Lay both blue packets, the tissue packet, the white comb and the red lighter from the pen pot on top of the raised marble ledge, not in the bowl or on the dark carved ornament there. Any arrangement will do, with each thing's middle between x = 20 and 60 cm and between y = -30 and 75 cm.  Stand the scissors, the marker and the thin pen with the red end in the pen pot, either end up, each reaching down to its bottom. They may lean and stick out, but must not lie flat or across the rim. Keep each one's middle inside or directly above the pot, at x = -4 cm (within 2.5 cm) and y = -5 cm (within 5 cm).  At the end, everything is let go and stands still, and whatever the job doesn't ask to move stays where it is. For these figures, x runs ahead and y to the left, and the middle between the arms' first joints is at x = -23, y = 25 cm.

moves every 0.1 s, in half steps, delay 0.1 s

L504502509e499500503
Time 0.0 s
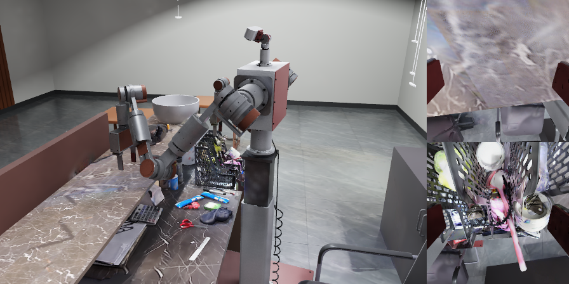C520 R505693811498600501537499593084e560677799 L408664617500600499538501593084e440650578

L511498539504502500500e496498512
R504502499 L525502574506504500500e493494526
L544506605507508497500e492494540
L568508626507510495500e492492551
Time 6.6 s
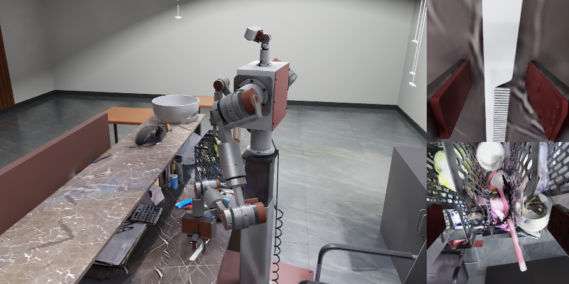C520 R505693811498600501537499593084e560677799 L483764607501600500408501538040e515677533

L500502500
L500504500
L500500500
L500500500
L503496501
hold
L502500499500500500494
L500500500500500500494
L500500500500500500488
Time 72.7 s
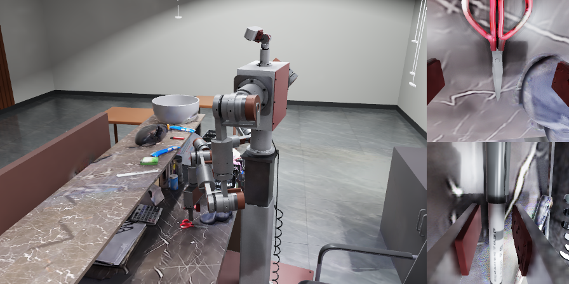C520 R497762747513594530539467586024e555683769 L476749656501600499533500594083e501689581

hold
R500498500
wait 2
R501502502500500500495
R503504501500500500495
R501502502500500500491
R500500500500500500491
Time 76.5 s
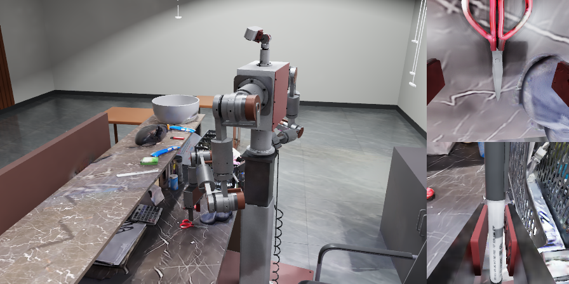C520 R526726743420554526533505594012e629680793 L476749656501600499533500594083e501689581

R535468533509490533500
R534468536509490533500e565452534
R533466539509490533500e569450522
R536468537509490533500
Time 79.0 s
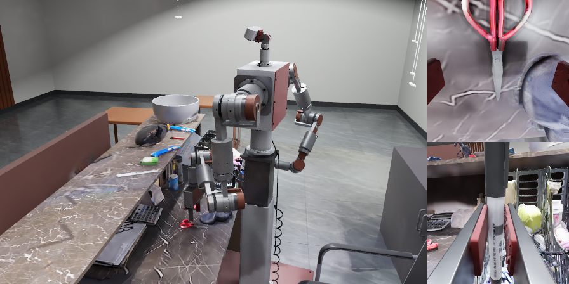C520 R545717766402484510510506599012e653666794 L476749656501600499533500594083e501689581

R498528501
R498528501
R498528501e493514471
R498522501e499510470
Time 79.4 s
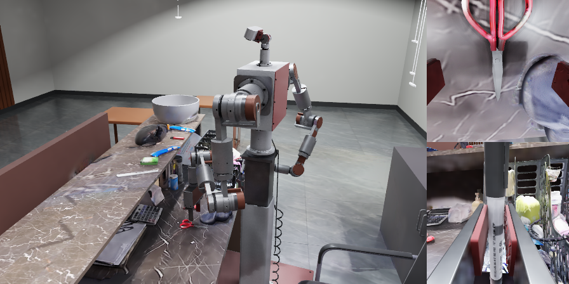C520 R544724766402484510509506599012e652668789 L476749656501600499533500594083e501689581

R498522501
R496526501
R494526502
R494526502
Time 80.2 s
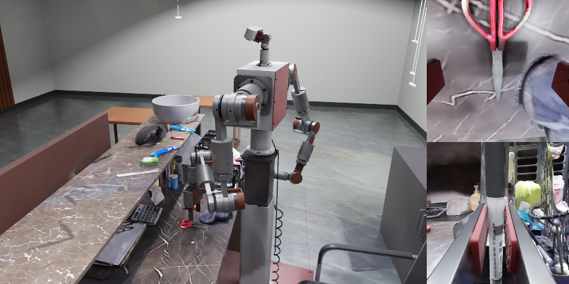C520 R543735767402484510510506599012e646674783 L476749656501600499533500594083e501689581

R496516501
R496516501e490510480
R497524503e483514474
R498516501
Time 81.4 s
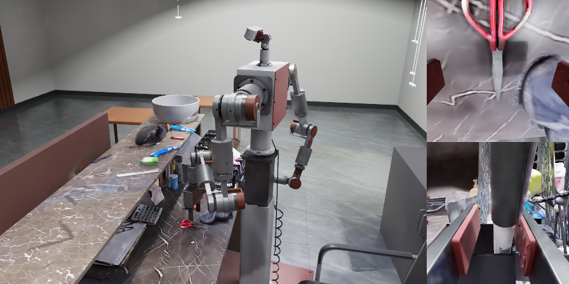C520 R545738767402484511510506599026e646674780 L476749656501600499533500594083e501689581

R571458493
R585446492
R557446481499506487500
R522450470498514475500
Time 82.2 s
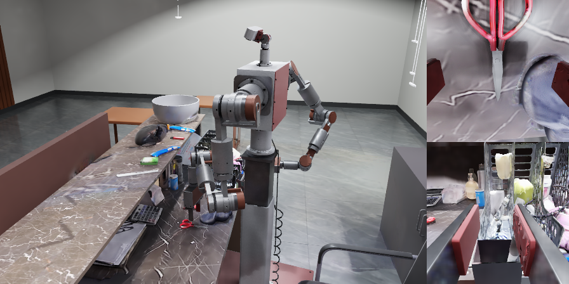C520 R552719756404514526526501597027e670653771 L476749656501600499533500594083e501689581

R470470463495518465500e534458407
R470468463494518468500e524458383
R470468463494518470500
R472470464494518470500
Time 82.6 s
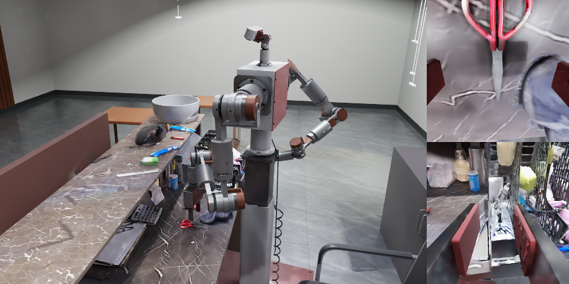C520 R545713749413534535536495593027e674644750 L476749656501600499533500594083e501689581

R477476470495516476500
R482482477495514483500
R491492488498508490500
R497496497
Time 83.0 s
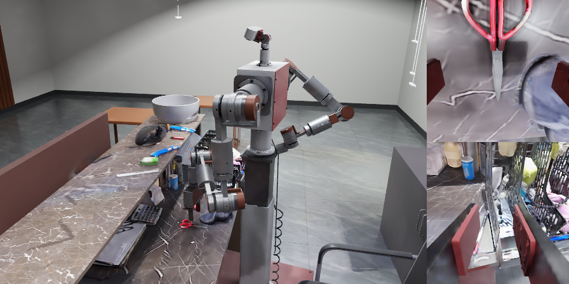C520 R541709744421545542543492590027e672636726 L476749656501600499533500594083e501689581

R500500500
hold
hold
R498502505498502501500e498502501
R491506516498506501500e492516501
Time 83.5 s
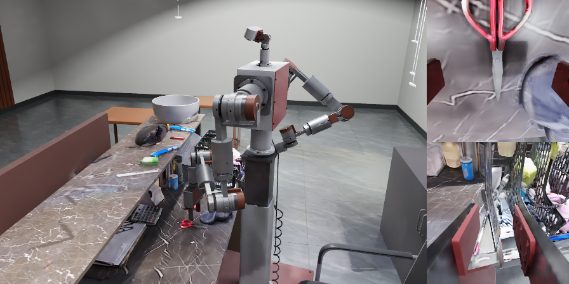C520 R541710745422546542544493589027e670637724 L476749656501600499533500594083e501689581

R483510528498514501500e482534503
R473514541496522501500e469552504
R466522548493526503500e458566504
R462528550490528502500e449574507
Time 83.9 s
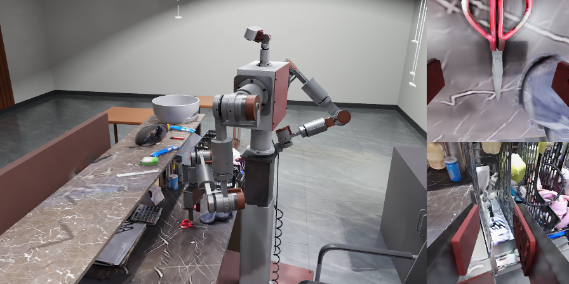C520 R537713753428547551556496583027e665645725 L476749656501600499533500594083e501689581

R458534545487530499500e439580509
R451538535484528498500e429582511
R447542523481526495500e422582514
R442542510475522493500e414578517
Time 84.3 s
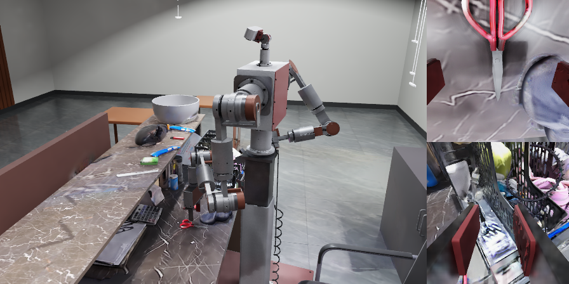C520 R526722761443557559573503568027e649663728 L476749656501600499533500594083e501689581

R438540497473518491500e412572518
R437536482473512491500e411564519
R437528471475506491500e413554520
R439520466475502491500e419546518
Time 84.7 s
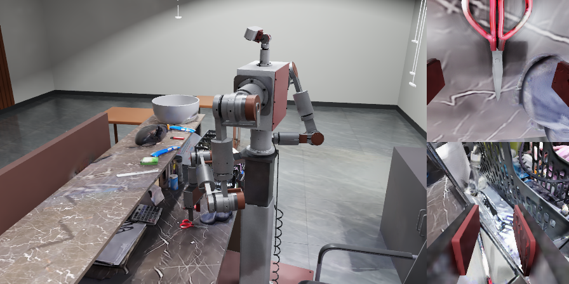C520 R516729758452570552579509561027e634674731 L476749656501600499533500594083e501689581

R445512464477498492500e427536516
R454506465483496494500e439528516
R465502473487496494500e453520512
R479500485492498497500e472510505
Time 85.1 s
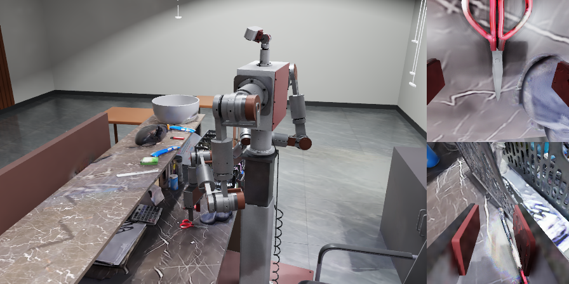C520 R506731751455579541578513561027e622680734 L476749656501600499533500594083e501689581

R491500495e490504502
hold
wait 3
R499508498500498496500e491504504
R501532497499496481500e466514512
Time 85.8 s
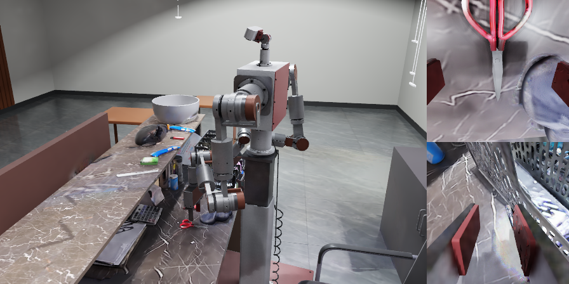C520 R505732750456581540578512561027e616682735 L476749656501600499533500594083e501689581

R501556497497490467500e431522521
R502566495497486454500e407526531
R504564494495484446500e385524535
R505546496492480443500e376518539
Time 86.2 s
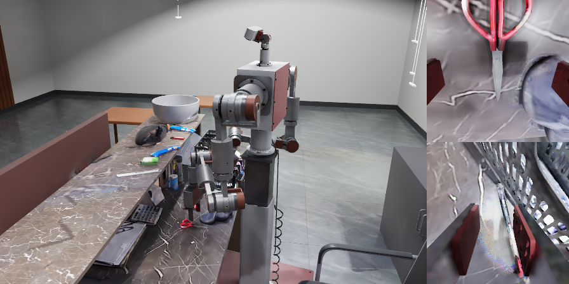C520 R507746748482592534571488569027e600686740 L476749656501600499533500594083e501689581

R507524497490480444500e379508538
R508504499491482450500e391500535
R504490500491486463500e414496528
R501490502493492477500e448496516
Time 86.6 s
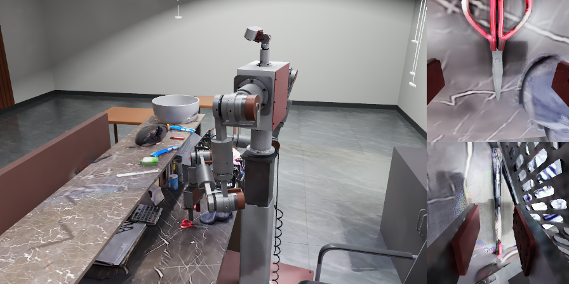C520 R510749748513595528554470579027e580687746 L476749656501600499533500594083e501689581

R500496500496498491500e479498506
hold
hold
hold
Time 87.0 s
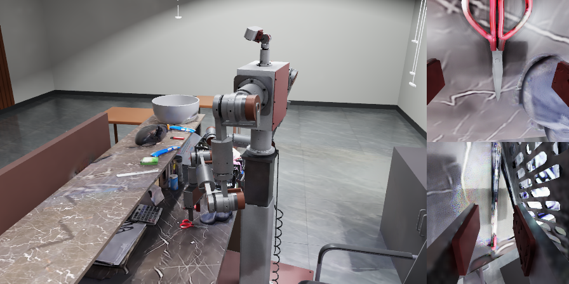C520 R510748748516595526551469580025e576687748 L476749656501600499533500594083e501689581

hold
R501506502501500502495
R503514503501500504495
R505518502500498504494
R507520501499498503495
R507520501e512506519
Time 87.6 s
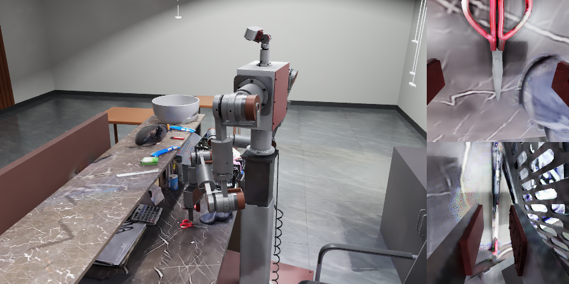C520 R510751748514596526552471580019e578688749 L476749656501600499533500594083e501689581

R507518501499500503500e511506522
R506518504
R506518504500500504500
R505518502
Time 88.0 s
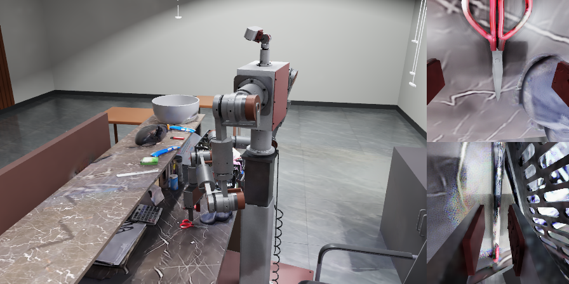C520 R511755749512596525553472580018e580688751 L476749656501600499533500594083e501689581

R507520501499500503500
R505518502500500504500
R505514502
R503514503
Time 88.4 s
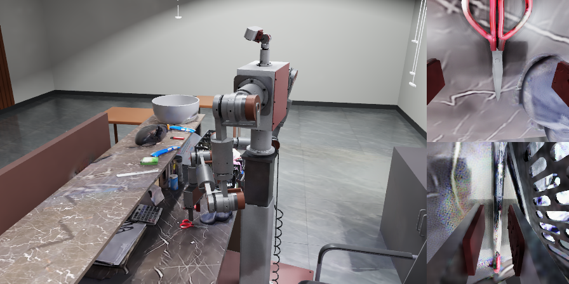C520 R512758749509596525553474581018e583689752 L476749656501600499533500594083e501689581

R502518506
R502518506e502502516
R503510503e502502514
R501504502
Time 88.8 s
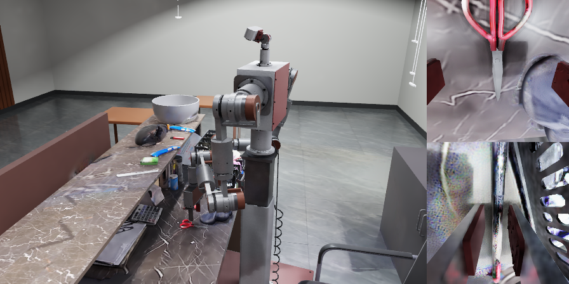C520 R513762750510596525553474581018e584689753 L476749656501600499533500594083e501689581

R500504500
hold
R500502500
R500502500
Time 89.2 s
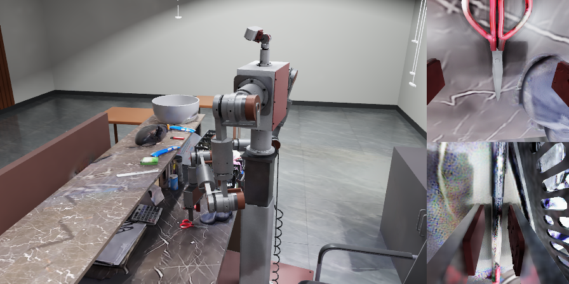C520 R513762750509596525553474581018e584689754 L476749656501600499533500594083e501689581

R500504500
hold
R500502500
R500504500
R500500500
R500500500
R500496500
hold
R500502500500500500495
R500504500500500500495
R501502502500500500493
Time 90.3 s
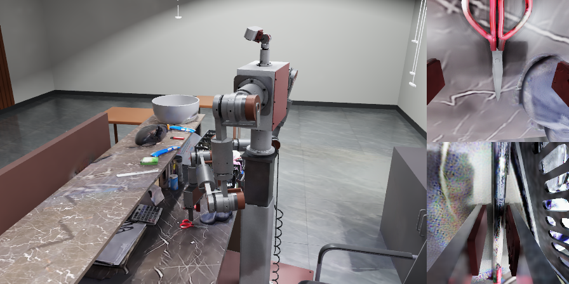C520 R513762750509596525553474581013e584689754 L476749656501600499533500594083e501689581

R500500500500500500494
R500500500500500500495
R500500500500500500495
R500500500500500500495
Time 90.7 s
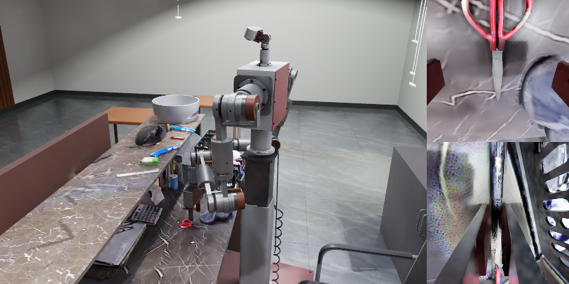C520 R513762750509596525553474581008e584689754 L476749656501600499533500594083e501689581

R500500500500500500495
R500500500500500500495
R497470493500500500506
R493440483
R496460489
R497488497
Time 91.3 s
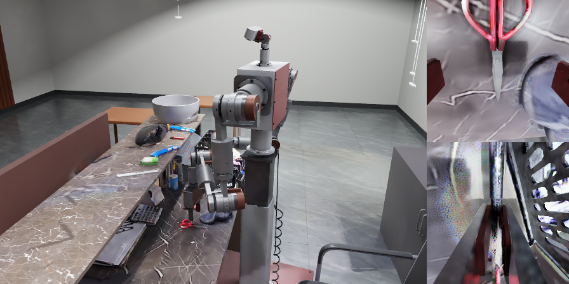C520 R512755747509596525553474581008e583689753 L476749656501600499533500594083e501689581

hold
hold
R507480491
R514458481501500502500
R516460481502494516500
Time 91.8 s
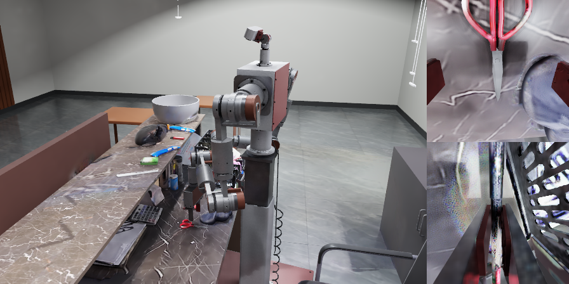C520 R514749746506597525553475581008e588689753 L476749656501600499533500594083e501689581

R515468483505490528500
R520476490508490531500
R517478493508490531500
R515480494508488531500
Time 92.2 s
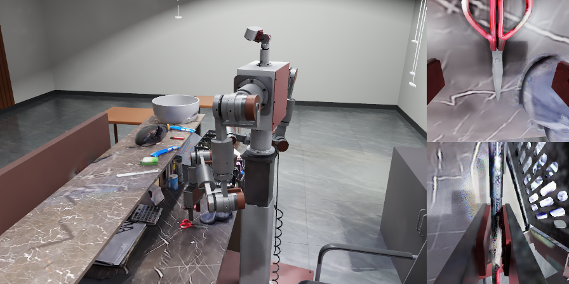C520 R516744743485594530552482583008e600689755 L476749656501600499533500594083e501689581

R515480494509488533500
R517480493507488534500
R517480493506488532500
R516480496508488531500
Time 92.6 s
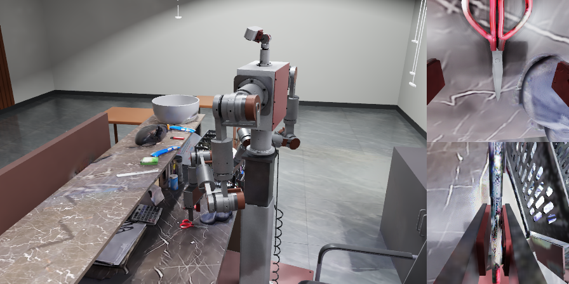C520 R518740742460586532549490587008e616688761 L476749656501600499533500594083e501689581

R516480496511490532500
R519478499511490532500
R520478501511490532500
R522478506511490532500
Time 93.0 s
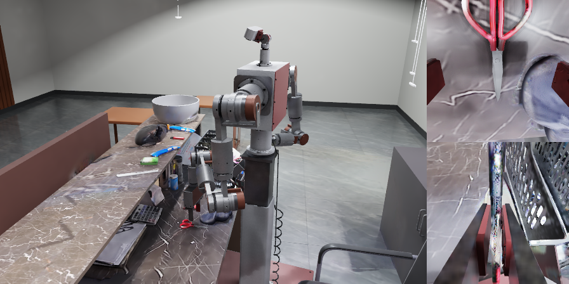C520 R522734742435568535544496590008e631683770 L476749656501600499533500594083e501689581

R523476508511490532500
R524476512513492532500e572464508
R525476514515492531500e572462497
R532478515515494531500
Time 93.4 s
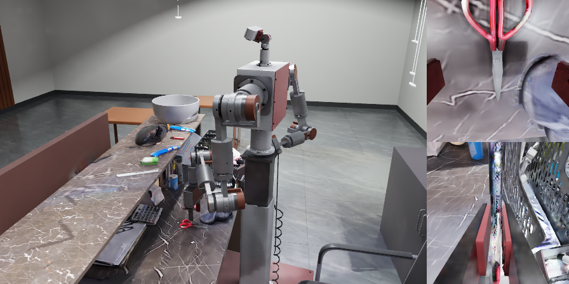C520 R527729743421550535540499592008e642678774 L476749656501600499533500594083e501689581

R530476520515494531500
R527476519515494531500e538474504
R528474521515496533500e536476494
R532476520515496531500
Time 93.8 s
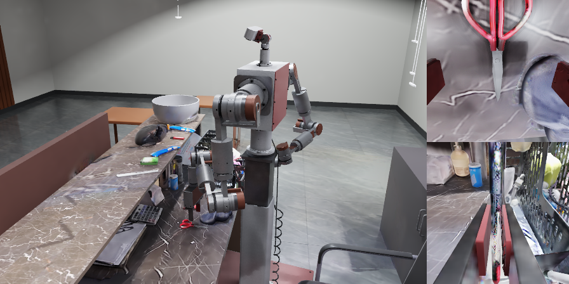C520 R533723748410523537538499593008e649673777 L476749656501600499533500594083e501689581

R528474521515496533500
R526474522515496533500e507496501
R526472522515494533500e509494490
R530474520516496530500
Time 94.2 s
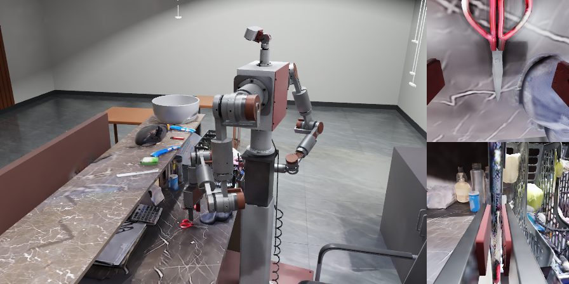C520 R538718752406499535535498594008e650672778 L476749656501600499533500594083e501689581

R526476517514496529500
R519480514510496524500
R513484512509498518500e505500474
R507492506504500509500e512496471
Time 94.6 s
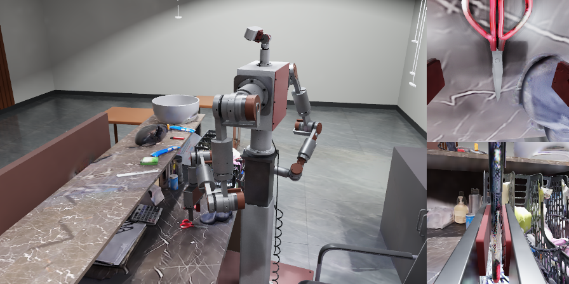C520 R543714756408479532534496594008e649673777 L476749656501600499533500594083e501689581

R504500500
hold
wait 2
R497510499
R497524499
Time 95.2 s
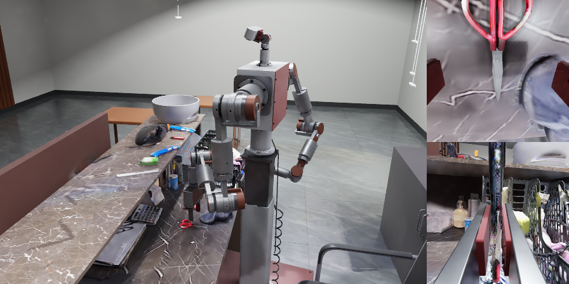C520 R543716756408479532534496594008e649673773 L476749656501600499533500594083e501689581

R497528497
R495528498e500504457
R496516500e509496453
R499518498
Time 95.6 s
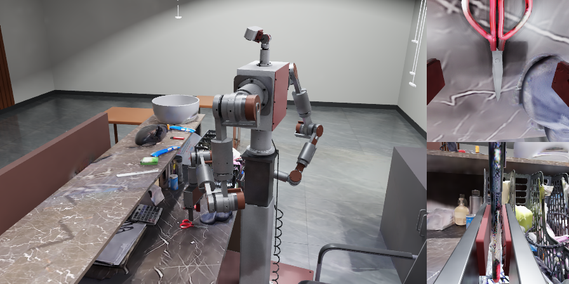C520 R542721756408479532534497594008e647675769 L476749656501600499533500594083e501689581

R500524500
R497528499
R495528498e487508467
R496516500e496502467
